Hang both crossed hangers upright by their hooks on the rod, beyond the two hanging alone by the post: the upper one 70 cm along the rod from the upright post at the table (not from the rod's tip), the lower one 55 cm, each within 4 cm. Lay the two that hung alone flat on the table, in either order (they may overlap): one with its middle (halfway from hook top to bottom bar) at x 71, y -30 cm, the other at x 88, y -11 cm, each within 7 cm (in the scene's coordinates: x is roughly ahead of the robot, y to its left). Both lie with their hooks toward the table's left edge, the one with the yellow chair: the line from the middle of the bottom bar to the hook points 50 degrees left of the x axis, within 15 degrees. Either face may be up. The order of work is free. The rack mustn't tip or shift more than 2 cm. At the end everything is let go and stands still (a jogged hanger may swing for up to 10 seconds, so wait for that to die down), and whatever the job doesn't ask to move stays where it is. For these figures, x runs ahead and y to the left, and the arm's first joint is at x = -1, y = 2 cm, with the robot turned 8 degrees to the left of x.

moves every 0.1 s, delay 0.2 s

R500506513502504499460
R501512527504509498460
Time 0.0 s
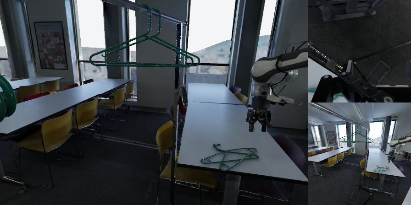C517 R627599447493596473411482457088e666509353

R501519539506513497460
R502522547506516496463
R502523550506517496473
R502516541505513496483
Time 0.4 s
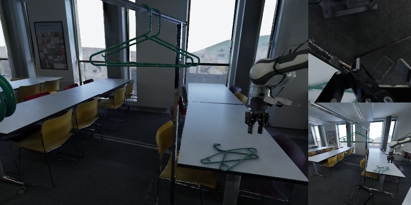C517 R627603454493597479408485465054e665509356

R501516542505513497493
R501516545506514497500
R502518549507516496500
R502515541505513497500
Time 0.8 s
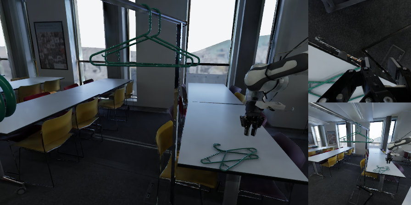C517 R627609465494599485403490476036e661510363

R502517542505514497500
R502518545505515497500
R502520549506516496500
R501516541505513497500
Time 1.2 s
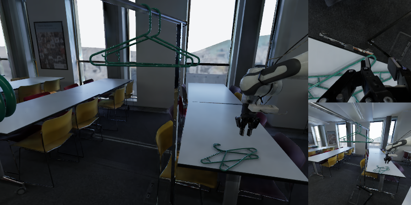C517 R627615476495600492401494489036e657512370

R501518542505513497500
R501518545506514497500
R502520549507516497500
R502517541506513497500
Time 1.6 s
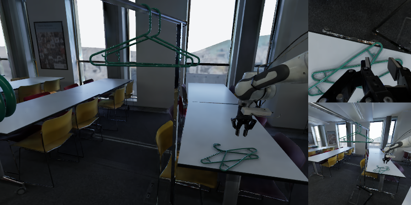C517 R626620486497600498400497501036e653515377

R501520541506513497500
R501522543507513496500
R501525546508515496500
R502521538506512496500
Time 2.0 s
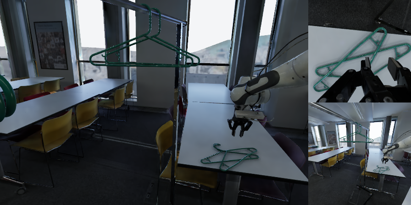C517 R626626497499600504401498514036e649519384

R502525537506511496500
R502529537506511496500
R502533539507512495500
R501528533506510496500
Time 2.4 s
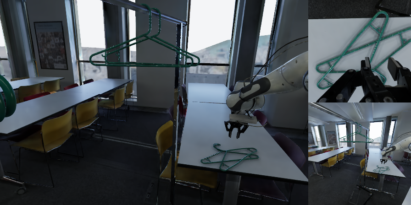C517 R626634506502599510403499526036e645524390

R501530533506510496500
R501532534506510496500
R502535536507511495500
R502529530506509496500
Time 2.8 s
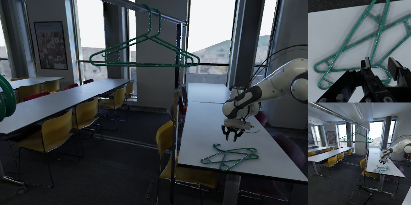C517 R626645514506599516407500536036e641531397

R502532531506509496500
R502533531506509496500
R502533531506509496500
R502531529506508496500
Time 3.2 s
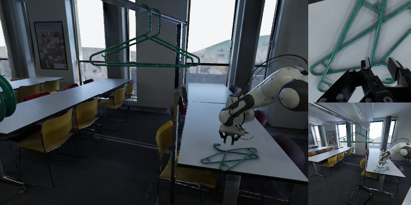C517 R626653520509598519410500543036e637538402

R501529524504506497500
R500524518503504498500
R500519514502503498500
R500515512502502499500
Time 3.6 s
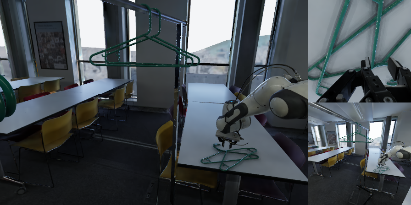C517 R626663525513597522413500549036e634545407

R500512511
R500511510
R501510509
R501510509
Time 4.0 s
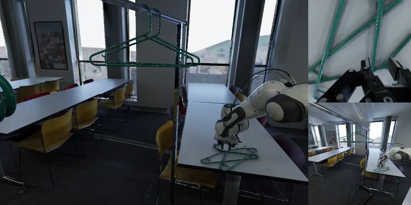C517 R626667526514596522413501549036e633548409

R501510508502502500500
R501508508
R500505508
R500503507
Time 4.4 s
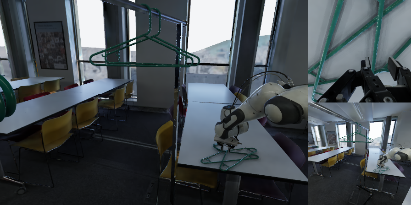C517 R626669526514596523413501550036e632550410

R500501507
R500501507
R500501507
R500501506
